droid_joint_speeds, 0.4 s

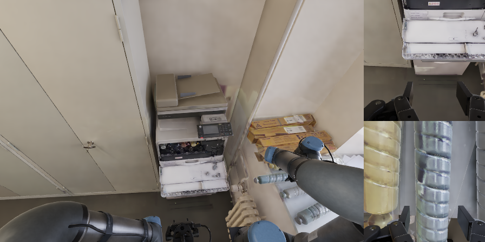R joints -115 -96 -131 -43 90 60, 318 -599 57, 0 -1 -100, -100 -8 0, 62. L joints -171 -91 -152 -22 135 -83, 102 11 79, 71 4 -71, 5 -100 0, 57. Camera -106 16 983, 69 -3 -72, -5 -100 0

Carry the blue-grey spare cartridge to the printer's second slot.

[0.00, -0.15, -0.06, 0.21, 0.00, 0.00, 0.29, 0.00, 0.00, 0.00, 0.00, 0.00, 0.00, 0.34]
